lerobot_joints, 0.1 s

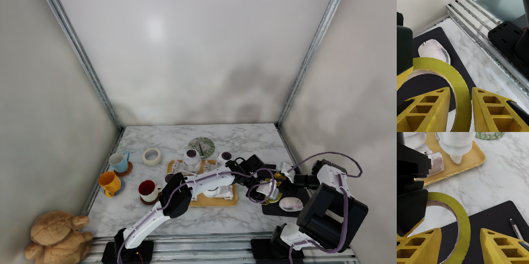R joints -39 82 55 -70 -48 -108, 238 -339 140, 41 62 -67, 87 -48 8, 40. L joints -64 145 131 -37 40 49, 166 -297 112, -38 -70 -60, -82 55 -12, 22. Camera -116 -2 841, 69 1 -72, -1 -100 -2
{"right_j1.pos": -39.2, "right_j2.pos": 81.9, "right_j3.pos": 54.5, "right_j4.pos": -70.3, "right_j5.pos": -48.0, "right_j6.pos": -107.5, "right_grip.pos": 44, "left_j1.pos": -63.6, "left_j2.pos": 145.4, "left_j3.pos": 130.7, "left_j4.pos": -37.3, "left_j5.pos": 39.9, "left_j6.pos": 49.4, "left_grip.pos": 23}

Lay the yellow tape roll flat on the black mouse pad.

{"right_j1.pos": -36.8, "right_j2.pos": 82.0, "right_j3.pos": 51.3, "right_j4.pos": -62.6, "right_j5.pos": -48.7, "right_j6.pos": -102.4, "right_grip.pos": 43, "left_j1.pos": -63.6, "left_j2.pos": 145.4, "left_j3.pos": 130.7, "left_j4.pos": -37.3, "left_j5.pos": 39.9, "left_j6.pos": 49.4, "left_grip.pos": 0}
